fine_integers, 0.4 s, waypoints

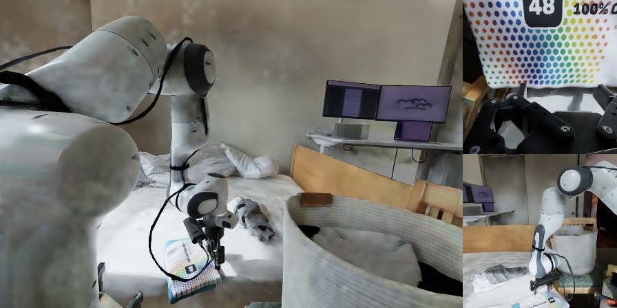R 465 48 17, 0 0 -100, 60 80 0, 89. Camera -73 -303 552, 86 48 -17, 49 -87 5
46494,4829,1733,-9890,-29784,-29,8860

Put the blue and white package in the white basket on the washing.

43000,6253,1454,-12351,-28850,16,8860
